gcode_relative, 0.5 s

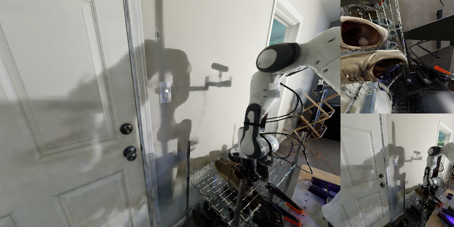R 290 -113 -117, -23 7 -97, -91 33 24, 11. Camera 142 553 476, 79 -55 -26, -57 -82 -4

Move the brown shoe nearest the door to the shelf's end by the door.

G91 G1 X-0.1 Y0.3 Z0.5 A0.0 B0.0 C0.0 S0.0
